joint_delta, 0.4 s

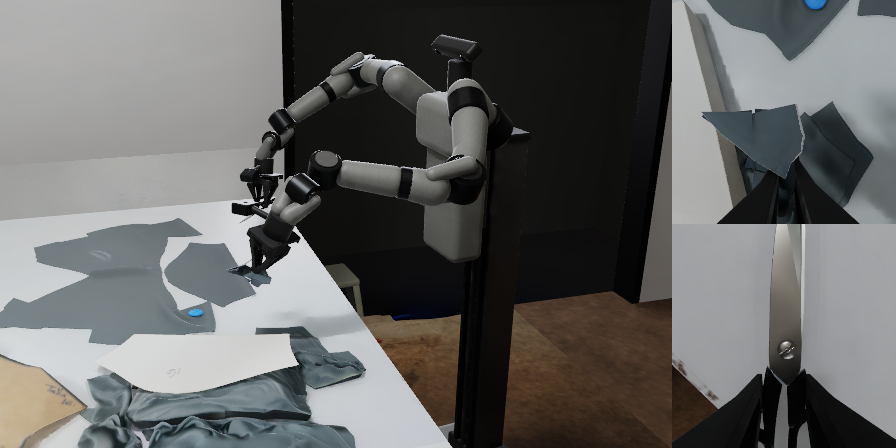R joints -38 89 -49 -104 32 33 -46, 416 -440 69, 13 15 -98, 72 -69 -1, 27. L joints -43 45 -25 -94 -2 50 -67, 632 257 175, 33 -29 -90, -82 -56 -12, 9. Torso joints 695. Base. Camera 1037 1675 806, -35 -87 -34, -93 38 0

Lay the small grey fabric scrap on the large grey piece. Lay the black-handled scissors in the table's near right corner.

R509507508539531494511473 L496432495502498552544491 B500500500
